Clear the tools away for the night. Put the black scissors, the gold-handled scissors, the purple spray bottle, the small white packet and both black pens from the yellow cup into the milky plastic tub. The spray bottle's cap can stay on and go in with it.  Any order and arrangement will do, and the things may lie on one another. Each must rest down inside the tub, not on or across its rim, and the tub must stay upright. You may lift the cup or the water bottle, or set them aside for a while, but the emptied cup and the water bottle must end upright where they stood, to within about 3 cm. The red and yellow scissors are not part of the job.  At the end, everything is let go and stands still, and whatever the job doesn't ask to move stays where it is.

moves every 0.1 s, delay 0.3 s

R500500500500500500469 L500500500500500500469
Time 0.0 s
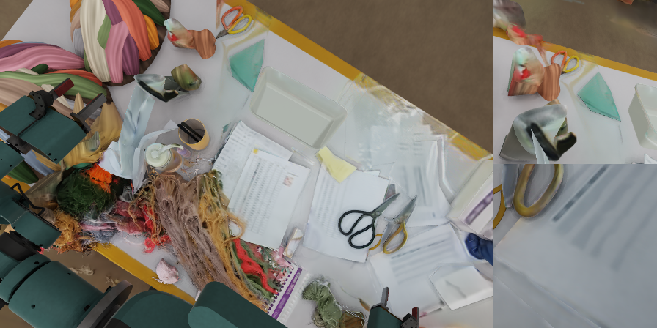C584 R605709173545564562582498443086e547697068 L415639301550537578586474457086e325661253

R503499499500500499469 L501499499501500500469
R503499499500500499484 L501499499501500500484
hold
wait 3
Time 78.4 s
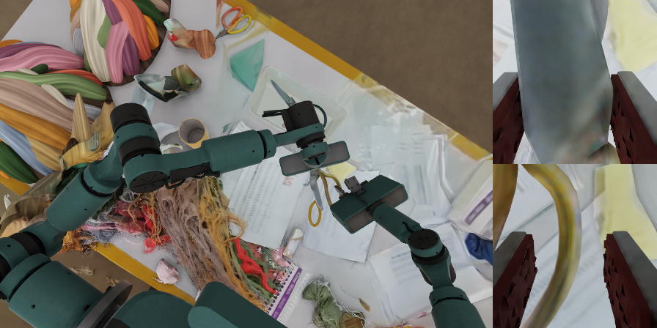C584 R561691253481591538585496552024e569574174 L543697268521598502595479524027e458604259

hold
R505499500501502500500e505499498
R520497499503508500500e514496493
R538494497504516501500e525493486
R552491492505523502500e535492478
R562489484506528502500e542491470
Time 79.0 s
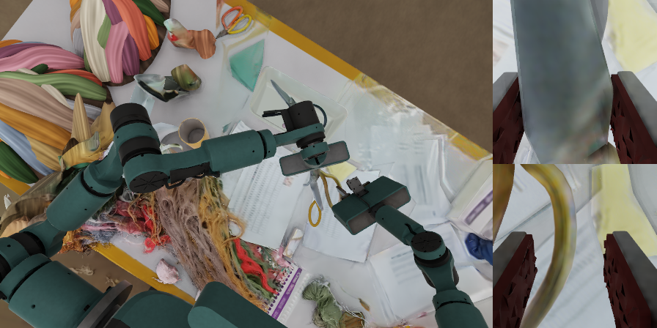C584 R567690252485590542590495544024e575572170 L543697268521598502595479524027e458604259

R567490474505531502500e546492463
R567492463504532503500e546495458
R562494454503531503500e544497454
R550496450501528502500e539500453
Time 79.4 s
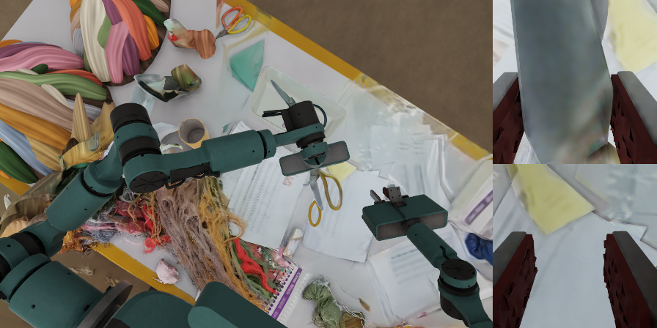C584 R595686243503586551600496501024e590569157 L543697268521598502595479524027e458604259

R539499448499527504500e534503455
R528499454499521503500e526504461
R519500464499515502500e518504469
R509500478499508502500e510503482
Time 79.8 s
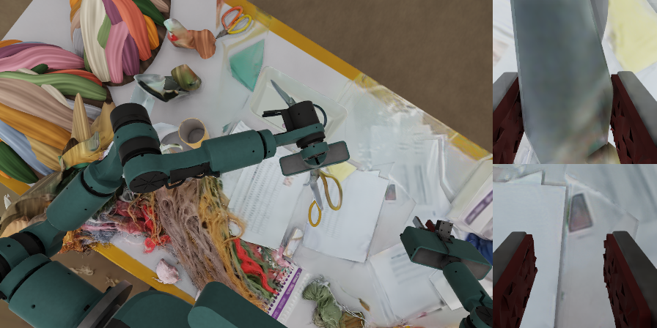C584 R615685221521586546592499461024e605569140 L543697268521598502595479524027e458604259

R503500492499503501500e503501493
hold
hold
hold
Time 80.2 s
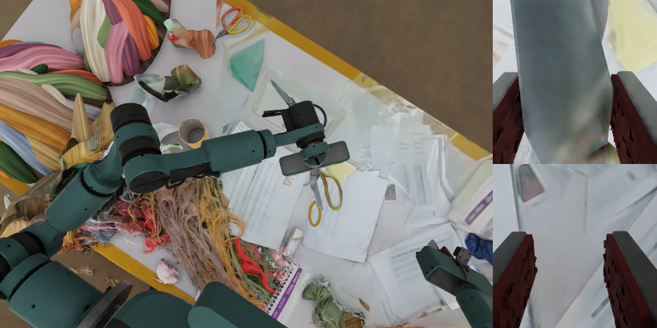C584 R618685213524587543587500451024e610570131 L543697268521598502595479524027e458604259

hold
L500503516499496498490e497504506
L497511558497485494490e490514522
L487522604497474491490e481526538
L469533626498469491490e474534543
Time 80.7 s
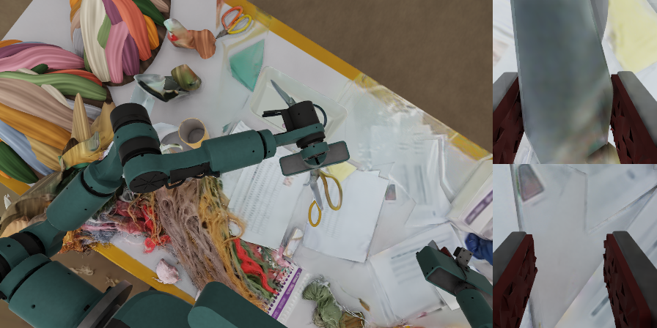C584 R618685213524587543587500451024e610570131 L543697271522597502594478526027e456607263

L456536616499472492490e473533538
L463527575500482496490e480522525
L483511529500492499490e492510509
L498502503
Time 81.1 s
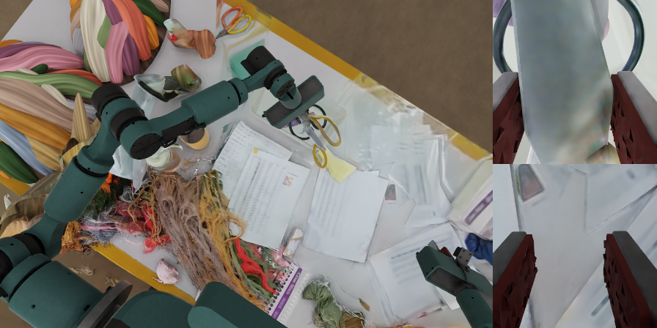C584 R618685213524587543587500451024e610570131 L531709320533594511572468562027e449615275

hold
hold
hold
L500516502e504513498
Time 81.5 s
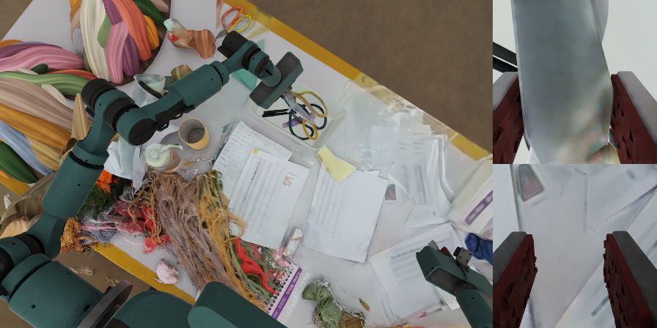C584 R618685213524587543587500451024e610570131 L527713327532594513567467566027e446623279

L500544503e510538494
L500549500e509542492
L500526497e505522495
L500506498
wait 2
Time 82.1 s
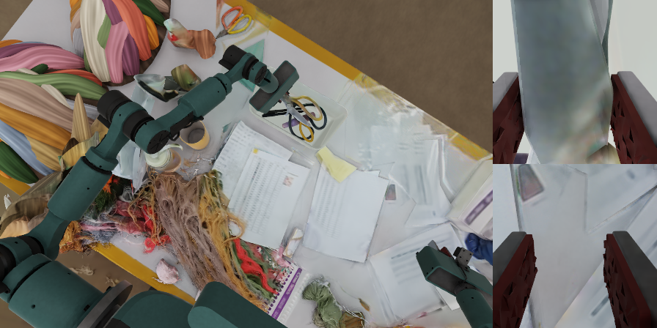C584 R618685213524587543587500451024e610570131 L527727327532594513567467566027e448632277

hold
L500500500500500500514
L500500500500500500514
L500500500500500500508
hold
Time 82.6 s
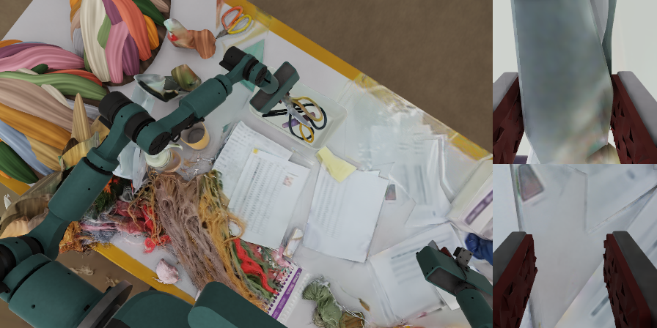C584 R618685213524587543587500451024e610570131 L527727327533594513567467566031e448633277

hold
hold
hold
hold
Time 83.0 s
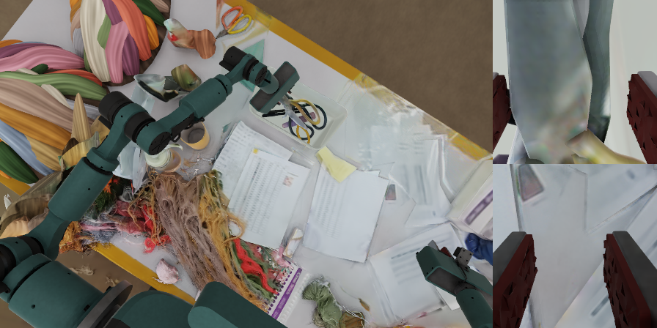C584 R618685213524587543587500451024e610570131 L527727327533594513567467566041e448631278

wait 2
L497498501e498495502
L490489503500498501500e492483508
L484478502499497502500e485470513
L485468499e480463514
L490462494500501499500e477460513
L495463492501503498500e478466510
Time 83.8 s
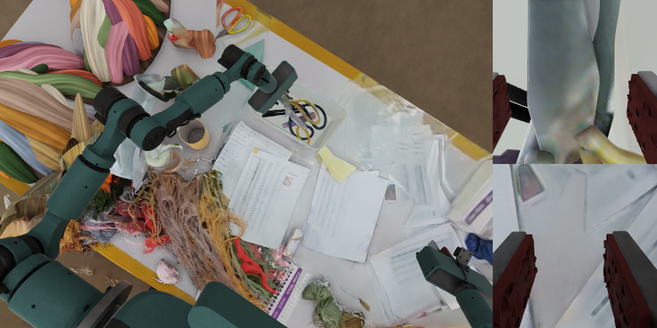C584 R618685213524587543587500451024e610570131 L523723327531594513566469568041e444625280

L499474494502502498500e485478506
L500489498e494491502
L500498500
hold
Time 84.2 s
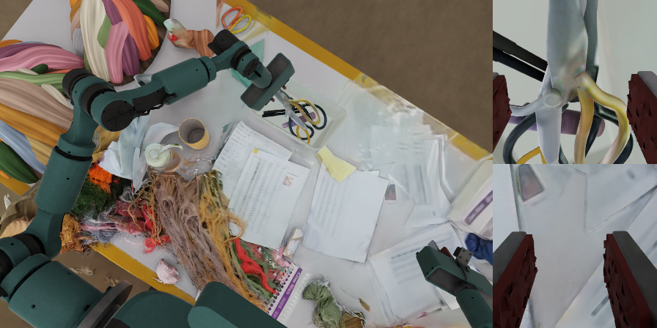C584 R618685213524587543587500451024e610570131 L521708325533593514567467566041e437613284

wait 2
L508500486500505501500e505502496
L527500448499518504500e519504487
L544501401498533507500e534508473
L547502364498544509500e543512462
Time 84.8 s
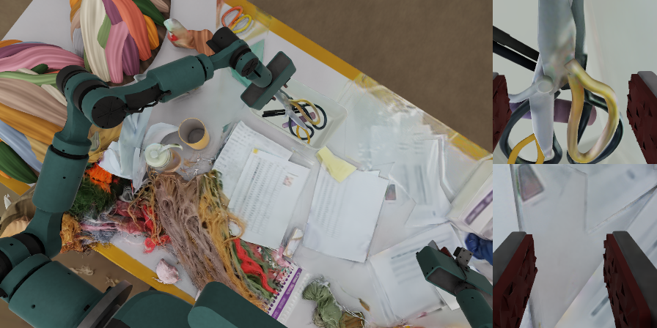C584 R618685213524587543587500451024e610570131 L522707323533593514568466565041e439612282

L536501345498549510500e545515453
L520499342498549509500e541516449
L503497358498544507500e533515451
L494496389497534505500e524512460
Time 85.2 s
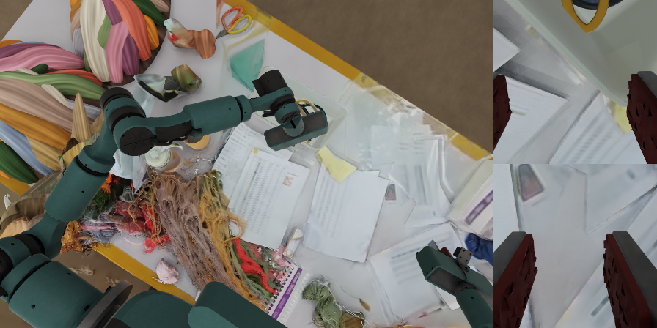C584 R618685213524587543587500451024e610570131 L540707269523597493597478512040e452615269

L493497434498520504500e514508474
L497499477500507502500e505504489
L499500496
hold
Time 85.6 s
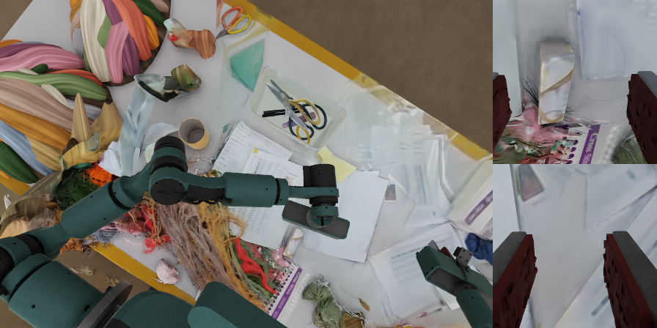C584 R618685213524587543587500451024e610570131 L540706221507598482592486462040e464620253

hold
hold
hold
L497519492e501508500
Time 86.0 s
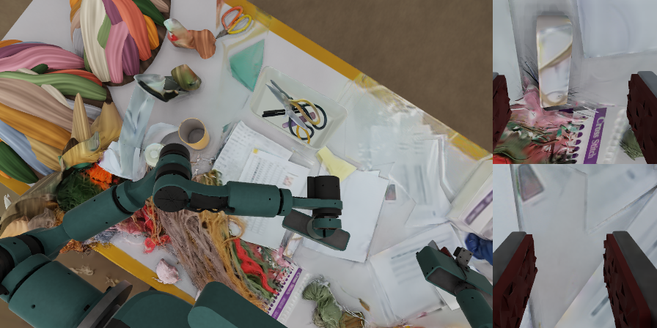C584 R618685213524587543587500451024e610570131 L540707220507598482591486461040e465624251

L489552476500502500500e503523496
L485555471499503500500e503525495
L491526484e501512497
L499505496
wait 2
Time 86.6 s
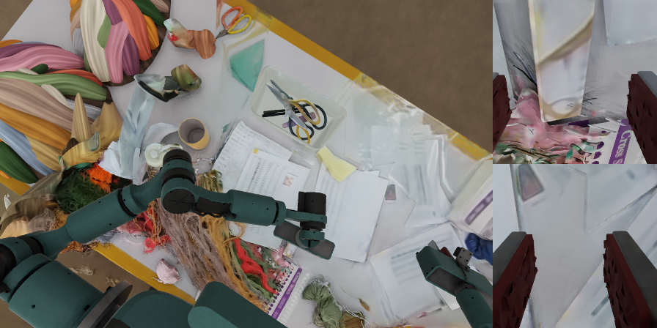C584 R618685213524587543587500451024e610570131 L535723211506598481590486459040e465628250

hold
L501505501500500500506
L501510500500500500506
L501510499
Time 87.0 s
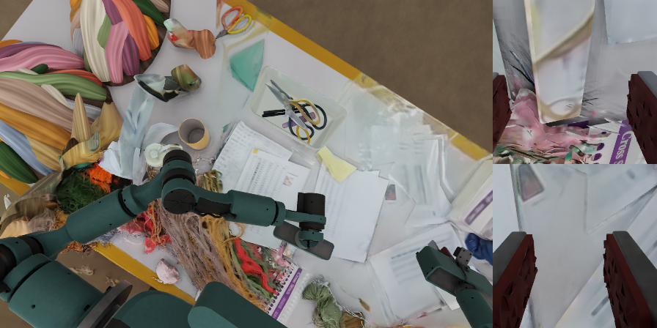C584 R618685213524587543587500451024e610570131 L535723211506598481590486459040e466629249

L501509500
L501508500
L500508500
L500507499
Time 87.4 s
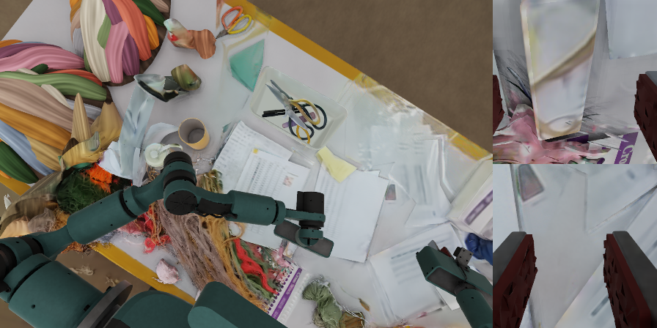C584 R618685213524587543587500451024e610570131 L536727212507598481590486460046e466632249

L500506499
L500506500
L500506500
L500504500
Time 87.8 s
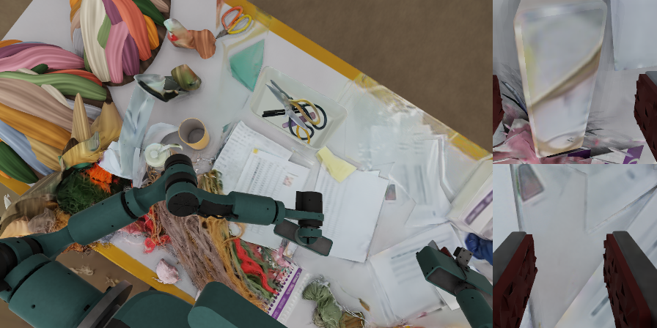C584 R618685213524587543587500451024e610570131 L536730212507598481590486460046e466634248

L500503500
L500504499
L500504499
L500503500
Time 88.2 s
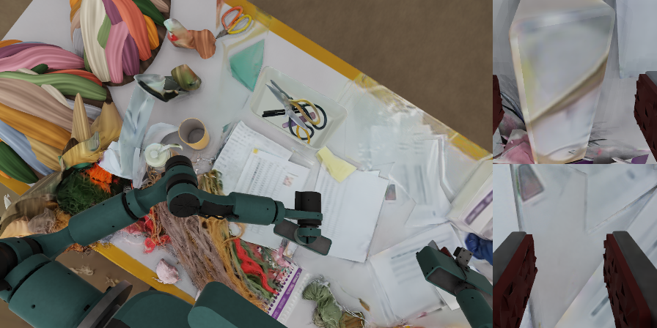C584 R618685213524587543587500451024e610570131 L536732212507598481591486460046e466635248

L500503500
L500503499
L500503500
L500503500
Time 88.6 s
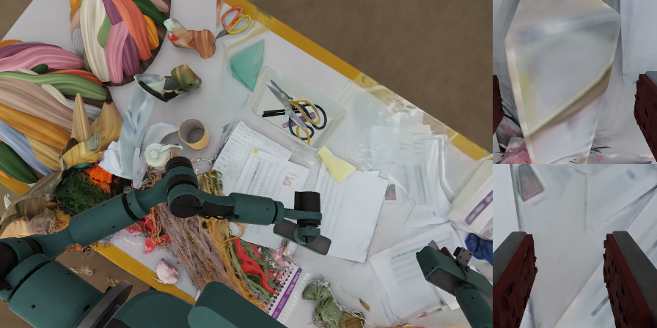C584 R618685213524587543587500451024e610570131 L536733212507598481591486460046e466636247

L500503500
L500503500
L499503499
L499502499
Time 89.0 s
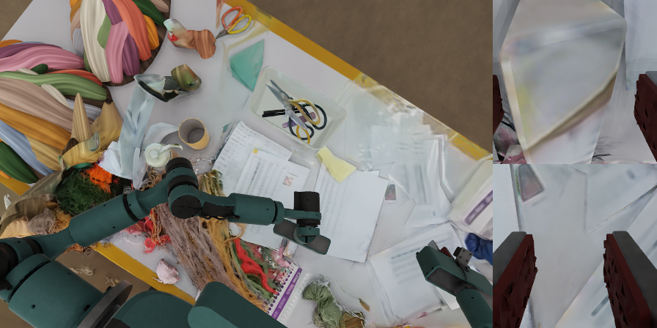C584 R618685213524587543587500451024e610570131 L536734212507598481591486460046e466637247

L500502500
L500503500
hold
hold
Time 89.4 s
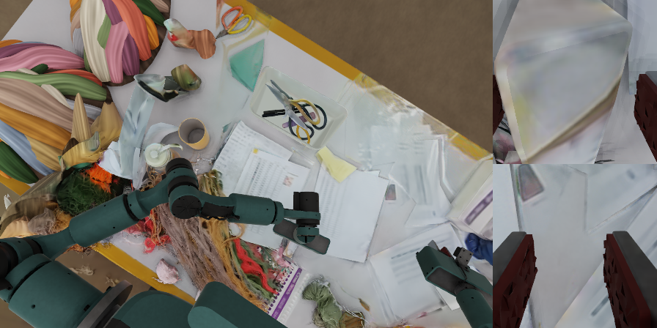C584 R618685213524587543587500451024e610570131 L536736212507598481590486460046e466638247

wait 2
L500500500500501500495
L500500500500500500495
L500500500500500500491
L500500500500500500491
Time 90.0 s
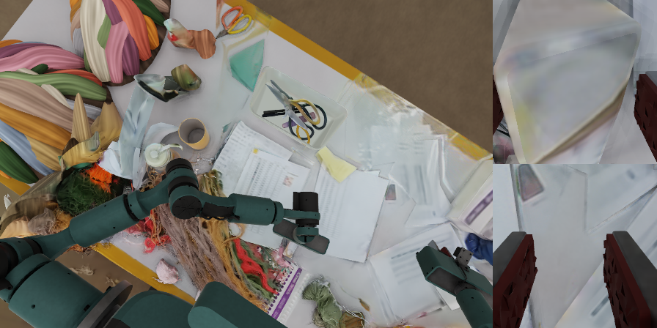C584 R618685213524587543587500451024e610570131 L536736212507598481590486459044e466638247

L500500500500500500491
L500500501500500500491
L500500500500500500491
L500500500500500500491
